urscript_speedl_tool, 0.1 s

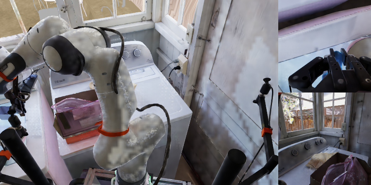R -579 778 683, 0 100 -9, 12 -9 -99, 20. Camera 892, 0 68 73, 100 0 0

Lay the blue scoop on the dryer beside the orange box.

speedl(in_tool([0.114, -0.069, -0.055, -0.01, -0.02, -0.05]), a=5)
rq_move(255)
